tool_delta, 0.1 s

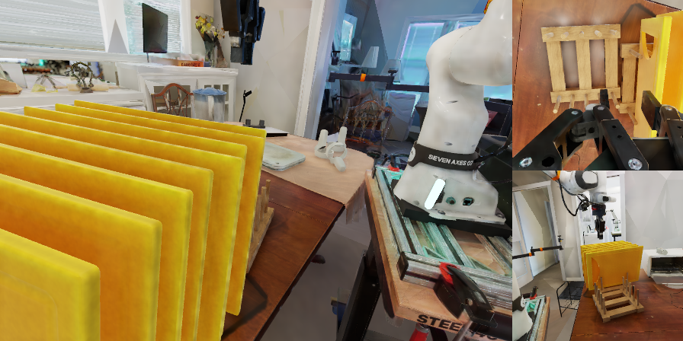R -25 -1 484, -1 100 -6, -34 -6 -94, 38. Camera 420, 3 41 91, 100 -7 0

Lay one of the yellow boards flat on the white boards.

R498529498492500500501
